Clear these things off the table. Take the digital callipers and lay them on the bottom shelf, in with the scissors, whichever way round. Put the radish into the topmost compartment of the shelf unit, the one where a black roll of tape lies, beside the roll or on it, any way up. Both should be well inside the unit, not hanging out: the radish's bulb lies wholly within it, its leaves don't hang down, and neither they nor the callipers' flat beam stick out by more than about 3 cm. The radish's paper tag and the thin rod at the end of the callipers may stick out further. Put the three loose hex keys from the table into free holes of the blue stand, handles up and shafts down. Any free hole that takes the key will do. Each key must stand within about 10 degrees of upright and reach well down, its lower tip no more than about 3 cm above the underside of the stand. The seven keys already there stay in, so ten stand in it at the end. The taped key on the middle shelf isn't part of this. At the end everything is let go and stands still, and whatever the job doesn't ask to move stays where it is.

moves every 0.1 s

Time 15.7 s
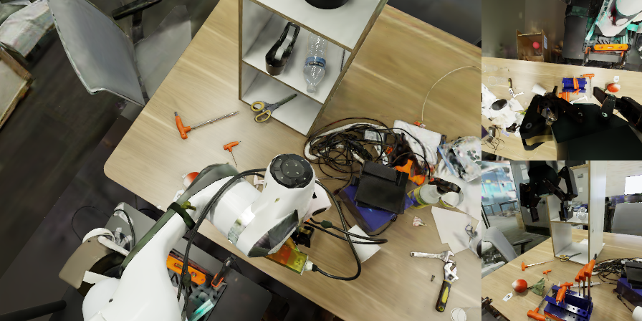C576 R527726260504597475410514541082e438640196

R503511510500506496500
R506521519500512491500
R510538534499521485500
R513550544498526480500
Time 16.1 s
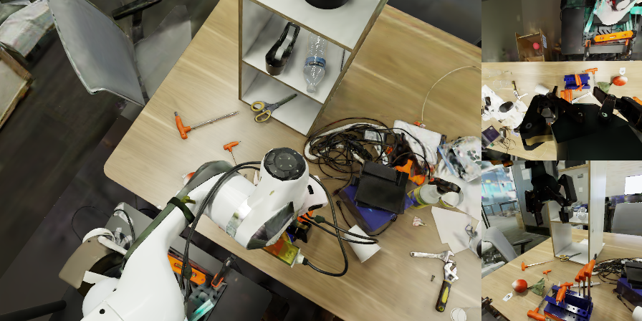C576 R528732266509597475417521552082e440639200

R517562551499530476460
R520570555501532474460
R522577555504531473461
R522580554507528473471
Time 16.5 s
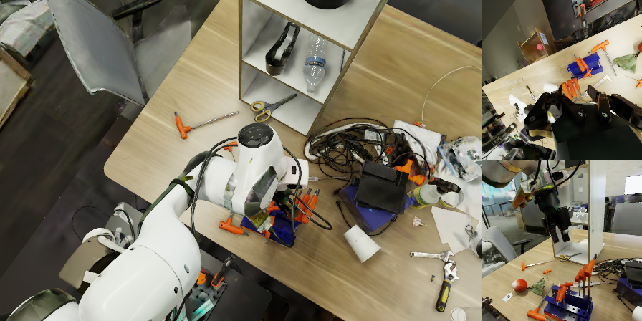C576 R532751282526592471445538574055e449639215

R521581552511523475480
R520580550514519476490
R518576547517517478500
R517572547520516480500
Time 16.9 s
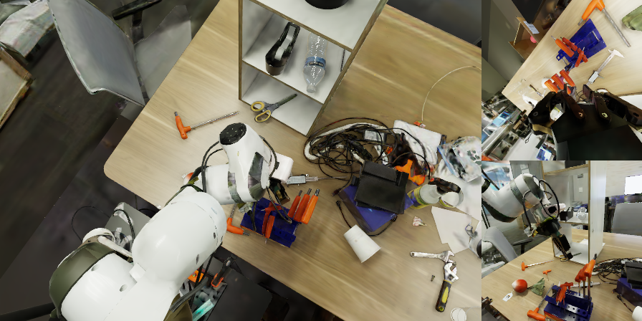C576 R537775295544587477470538587040e462643231

R515564548524515484500
R513558550527514486500
R512554545528512490500
R511553540527511492500
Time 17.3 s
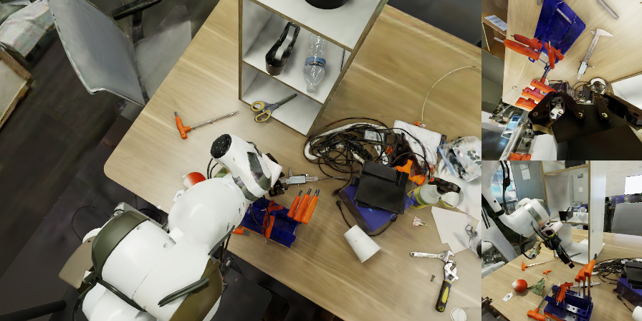C576 R539792307554584493486517598040e472651244

R509559531522508495500
R507564524516506497500
R506565518510504499500
R505563514506502499500
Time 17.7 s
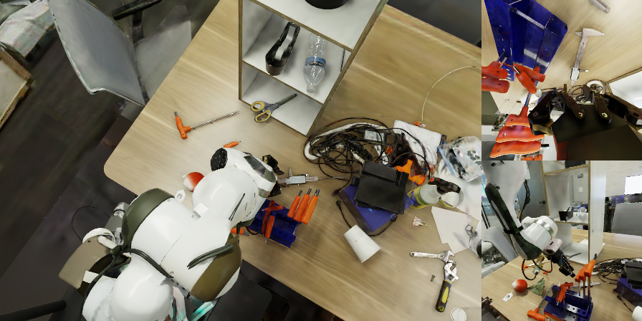C576 R540810312557582502493503600040e479660254

R505554512504501500500
R505546511
R506529509
R506515509
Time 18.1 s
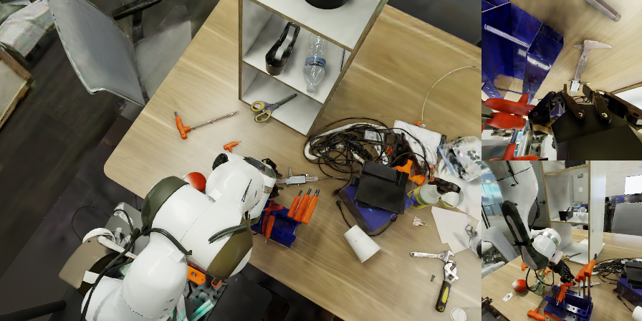C576 R540823313557582502494502600040e484669261

R505505508
R504500507
R503499505
R502499504
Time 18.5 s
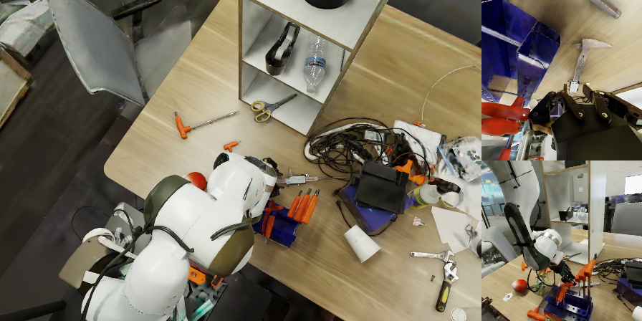C576 R541823314557582503493501600040e484671262

R501500503
hold
hold
hold
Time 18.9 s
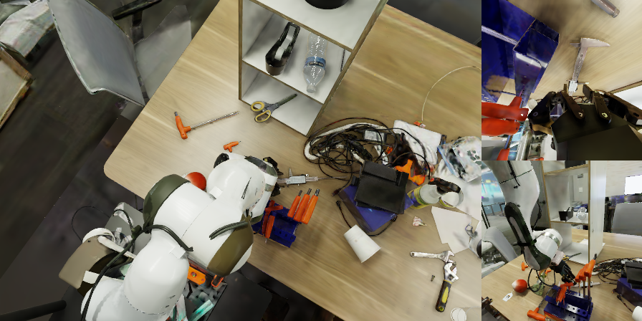C576 R541823315557582504493500600040e484671263

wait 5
R501506502
R501513505
R501519505
R501522505
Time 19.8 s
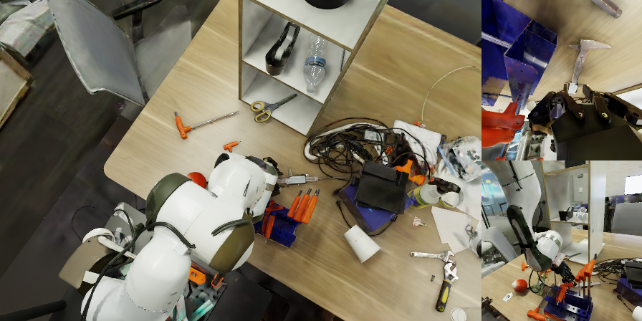C576 R541826315557582504493500600040e485673264

R500522504
R500519503
R500515503
R501512503
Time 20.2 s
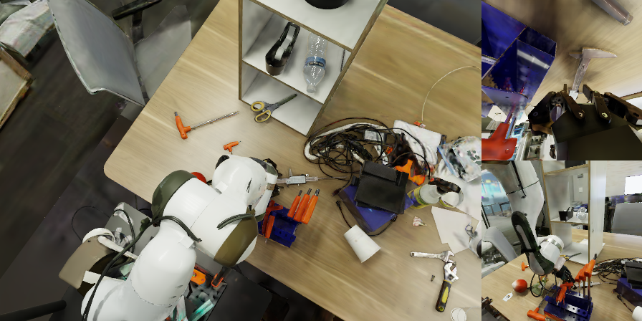C576 R541832315556582504493500600040e486677266

R501507503e509506497
R500503503e509503495
R500501502500500499460
R502499500500500498460
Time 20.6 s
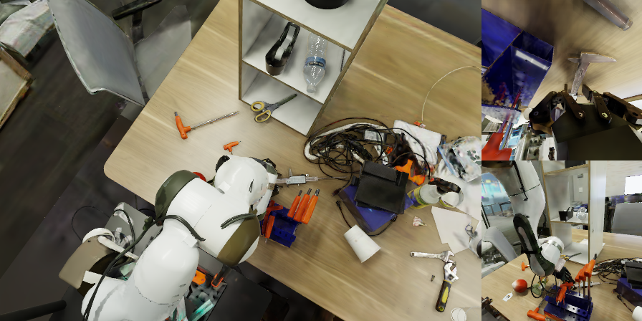C576 R540834316556583505492500600032e487679267

R503498500499500498463
R503498499499501498472
R502498499500501499482
R501498499499500499483
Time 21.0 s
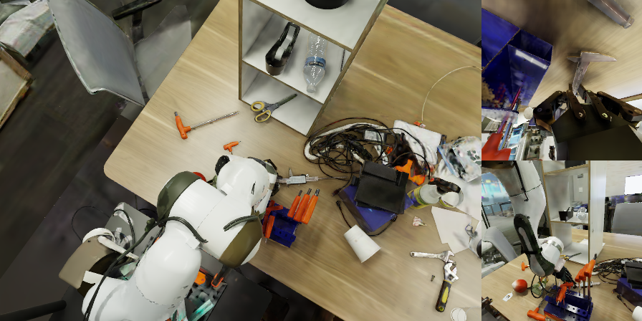C576 R541834316557582504493500600017e488679266

R501499499499500500483
R501499499499500500483
hold
hold
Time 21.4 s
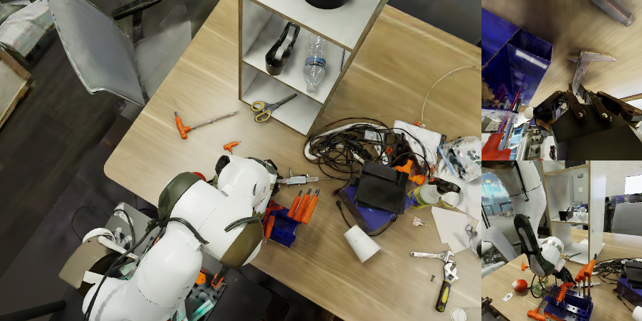C576 R541834316557582504493500600017e489679266

hold
hold
hold
hold
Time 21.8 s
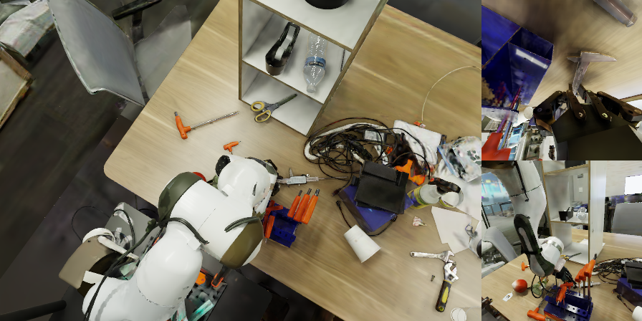C576 R541834316557582504492500600017e489679266

hold
R498490501
R496482503
R494473504
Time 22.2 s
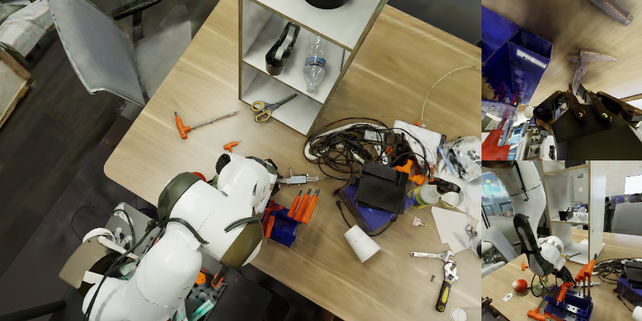C576 R541832317557582503493501600017e488678265

R492467504
R488460502
R486455501
R483446501
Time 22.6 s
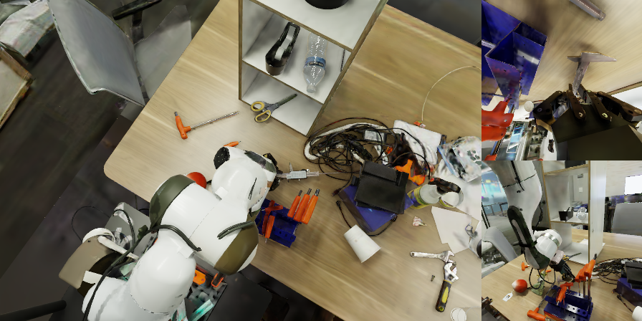C576 R540824320556583504493500600017e486672262

R480440501500499499490
R467443504499490502490
R454449507499482504490
R440482507498471509490
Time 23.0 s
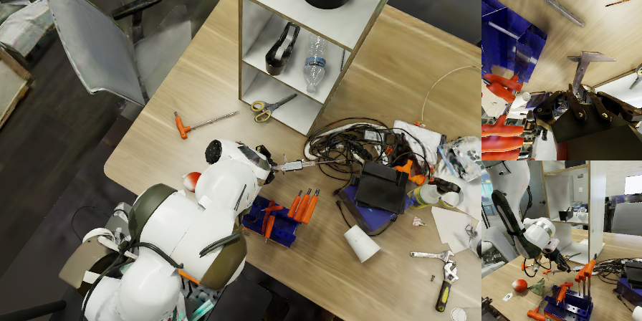C576 R532810324554584509482501598017e480663257

R431512506498463513490
R440519515499459508490
R451515525501458503490
R481509544505465498490
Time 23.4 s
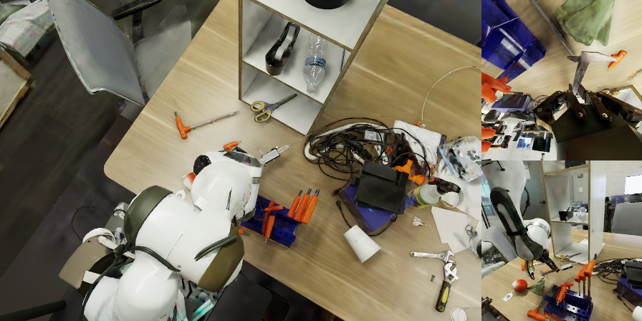C576 R516813328543587526445502584018e480662256

R506505560507472495490
R526507571507478496482
R533510580506482498480e530546523
R534513583504486500478e528552527
